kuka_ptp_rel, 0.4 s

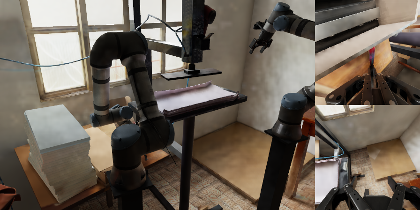R joints -72 -54 -113 -78 83 17, 374 -528 561, 44 1 -90, -1 -100 -1, 88. L joints -83 -125 -131 -41 67 29, 346 274 32, -36 -43 -83, -20 -83 52, 12. Camera -769 673 824, 85 -37 -38, -40 -92 0

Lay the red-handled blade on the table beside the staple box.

L: PTP_REL {A1 0.04, A2 -0.02, A3 0.09, A4 -0.17, A5 -0.01, A6 -0.04}
L: GRIP(0.0)
